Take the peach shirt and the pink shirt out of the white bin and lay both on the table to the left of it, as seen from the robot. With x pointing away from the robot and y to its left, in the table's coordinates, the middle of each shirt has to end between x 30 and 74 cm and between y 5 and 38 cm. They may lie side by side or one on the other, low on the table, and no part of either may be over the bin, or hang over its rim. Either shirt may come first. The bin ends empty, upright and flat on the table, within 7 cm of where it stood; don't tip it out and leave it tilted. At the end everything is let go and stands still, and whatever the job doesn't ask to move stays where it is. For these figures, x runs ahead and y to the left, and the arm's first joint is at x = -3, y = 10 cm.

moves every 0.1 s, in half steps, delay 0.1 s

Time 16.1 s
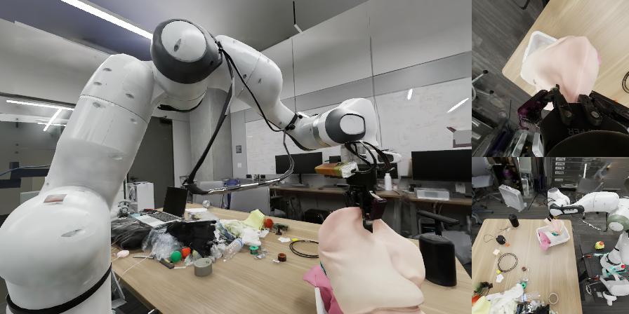C499 R585552378500600500497500600024e474455346

R460472527500502500490
R423456548500506500490
R390444561500508500490
R357450570500510500490
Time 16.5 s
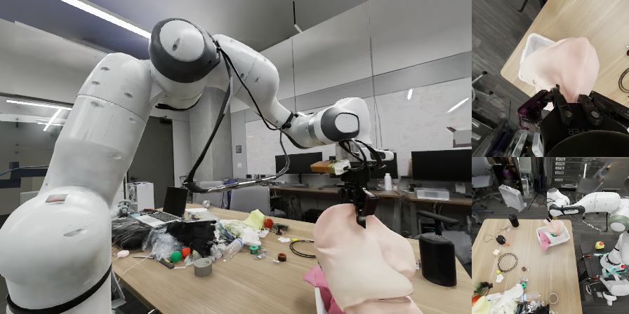C499 R582550383500600500498500600024e471454346

R336460574500510500490
R325476569498512501478
R323488566497512500478
R326498564499512498478
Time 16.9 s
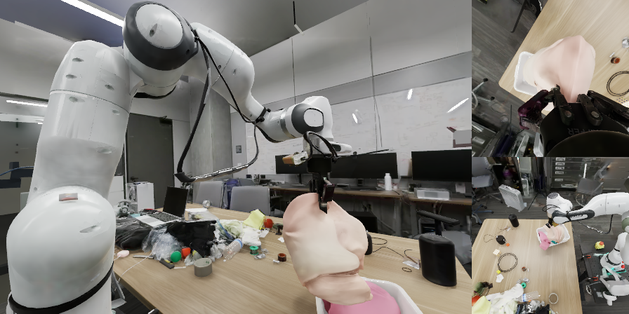C499 R562544398499600500503500600022e460448343

R330502563500510497490
R336502564500510497490
R340502563501512494490
R343502563501512494490
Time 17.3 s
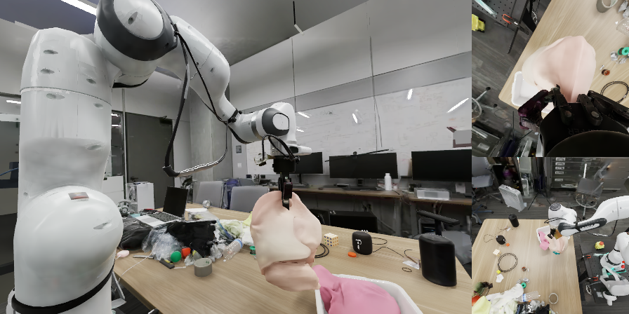C499 R537543411498600499509501600022e450444339

R344502565501512494490
R346508563502510496490
R350516562502510496490
R356536560502512496490
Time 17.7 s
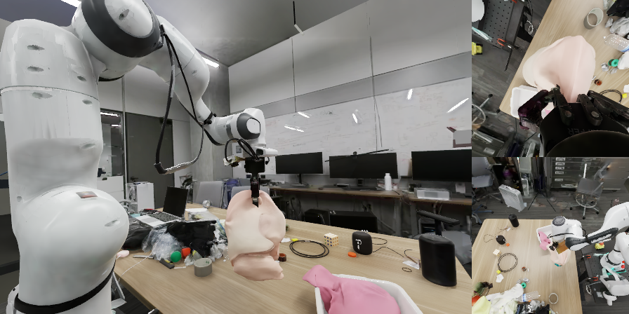C499 R514544424499600499514501599022e443442337

R362554561502514496490
R386586547503512498490
R410612535502508499490
R451638516502506499490
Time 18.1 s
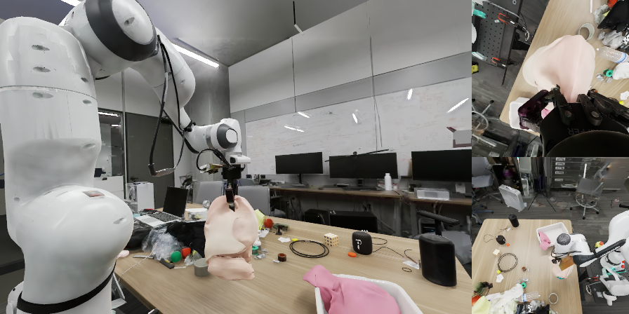C499 R492553435500600499519501598022e440442339

R478654505
R498656501
R508648501
R517630505
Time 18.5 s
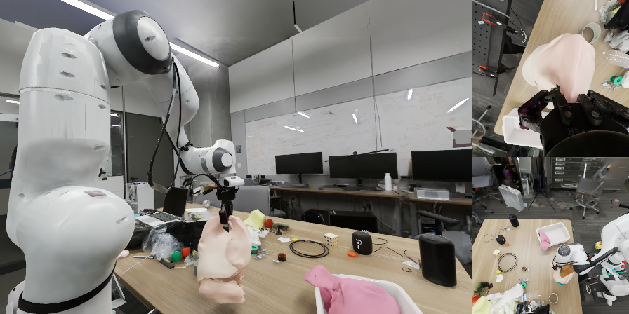C499 R489572437500600500521500598022e444444346

R523614507
R529602510
R534598514
R538596519
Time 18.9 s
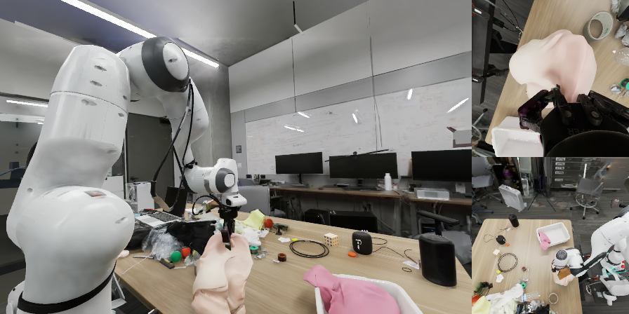C499 R491590438499600500521500598022e451450358

R540596522
R541598523
R541598523
R541600523
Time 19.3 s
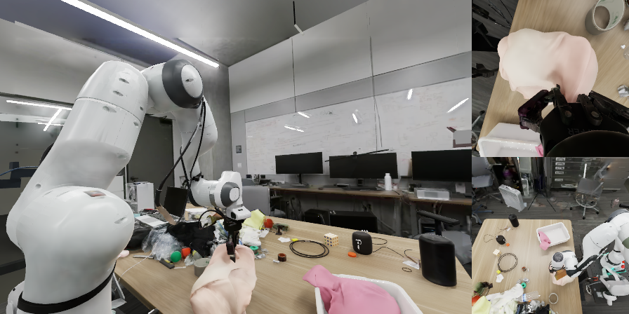C499 R495602441499600500522500598022e457456366

R543600522
R539590520
R536578517
R529552510499496498540
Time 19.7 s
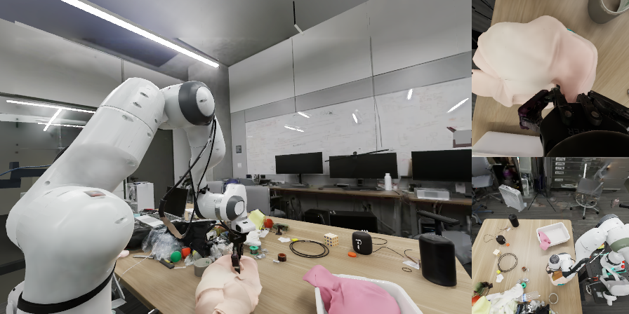C499 R499615444499600500523500597022e462464374

R522530505499496498540
R517514502500494497540
R513506497500494497540
R511504494500494497540
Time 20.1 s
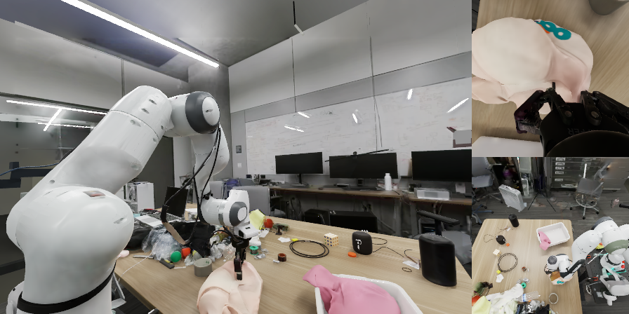C499 R501619446499600500524500597049e465468377

R508506491500494497535
R507506492499496498526
R505506493499496498517
R501504494499498498508
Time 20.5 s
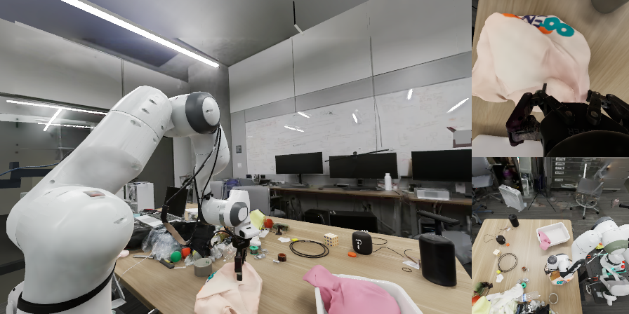C499 R502620446500600500522500598080e465469378

hold
hold
hold
hold
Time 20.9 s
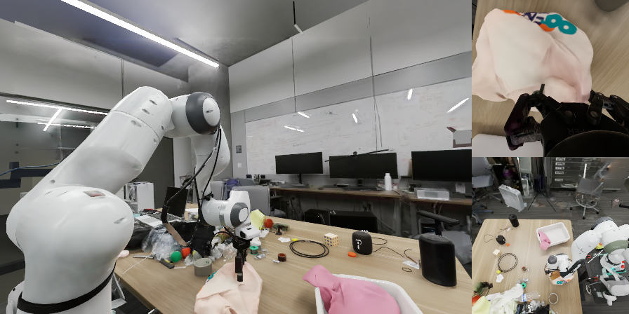C499 R502620445500600500521500598084e465469378

hold
hold
hold
hold
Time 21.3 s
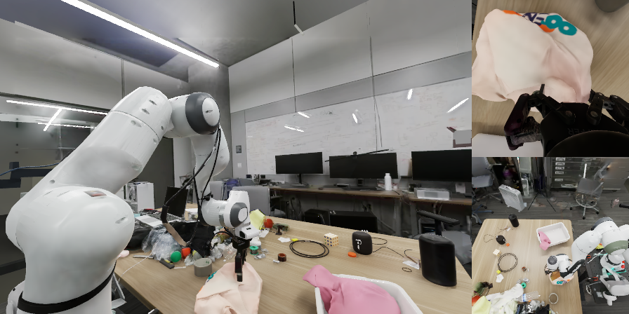C499 R502620445500600499520501598084e465469378

hold
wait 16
R500474500
R500450500
R500410500
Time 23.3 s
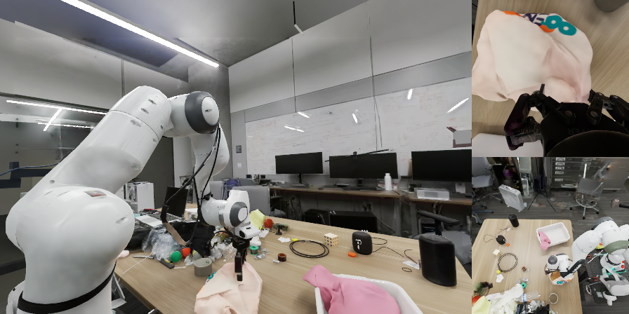C499 R502619445501600500521500598084e464468377

R496380495
R500352490
R502336483
R525336467498502504500
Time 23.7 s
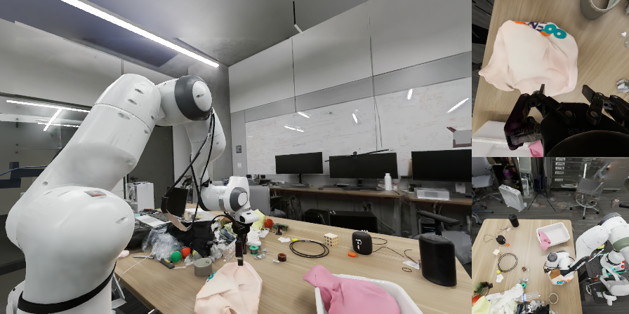C499 R504603447502600500521499598084e460460370

R550344453
R587378433
R615410419
R634452414499498506500
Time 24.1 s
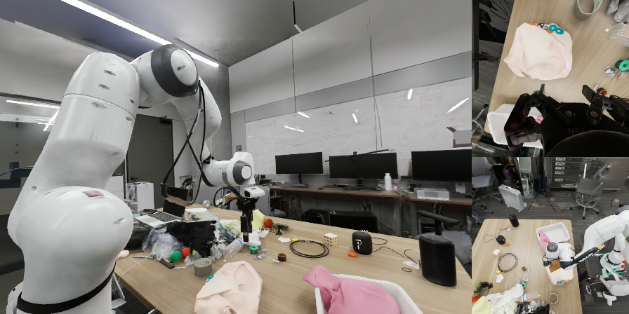C499 R512579441503600500524499597084e455451358

R643480417499498506500
R647496422501498507500
R649504428499496508500
R654510434499496508500
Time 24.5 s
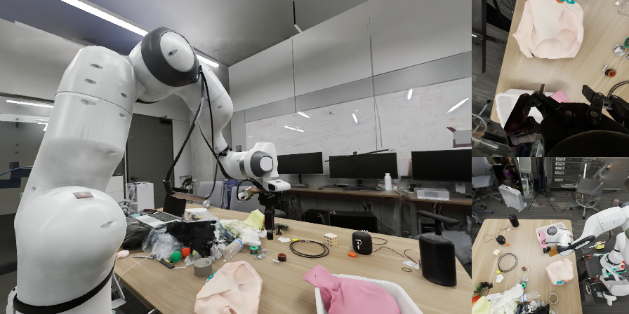C499 R533574425503600500526499597084e458450352

R657514437498496507500
R661516439499496506500
R662518441499494506500
R664518439501494507500
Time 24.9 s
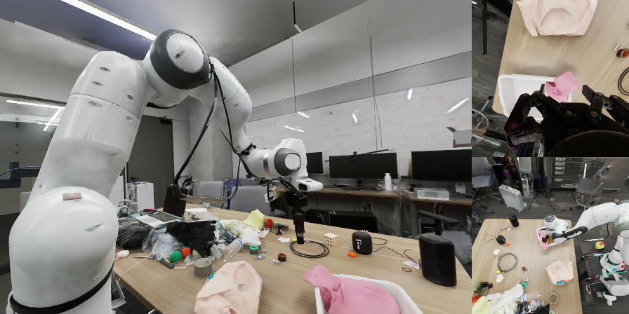C499 R556573412503600500527499596084e466453352

R665520438501494507500
R656532445501496507500
R645542451501496507500
R610560471501494507500
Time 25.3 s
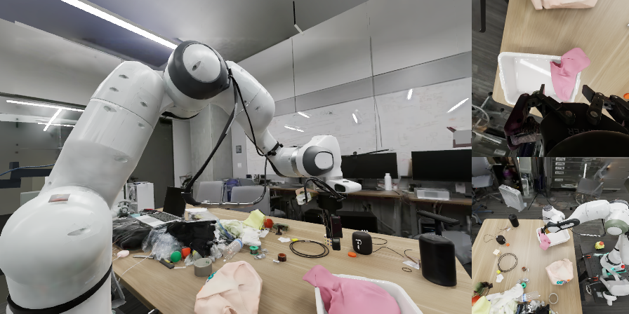C499 R577573400503600500528500596084e477460353

R581570487501494507500
R549558504501494507500
R530540512501494504500
R520522515501492504500
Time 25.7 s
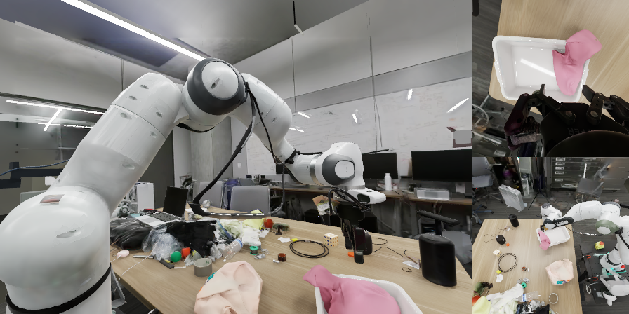C499 R588580395502600499529501596084e485467355

R516512513502494503500
R513510513504494505500
R510512510504494505500
R511514507501494504500
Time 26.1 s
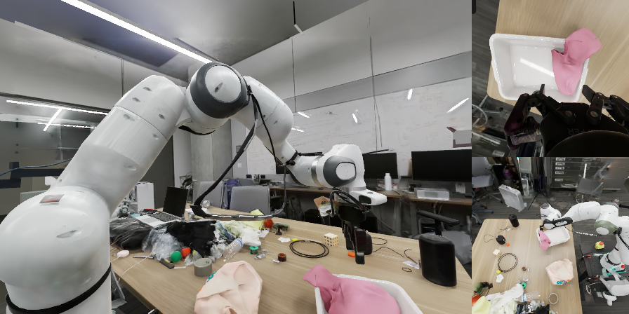C499 R589581396502600499528500596084e486469355

R510512503
R508508501
R504502499
hold
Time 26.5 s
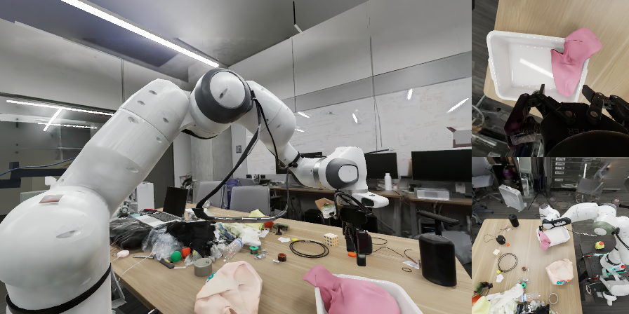C499 R590583397500600499525501597084e488471356

R499496498
R497496500
R496496501
R496498501
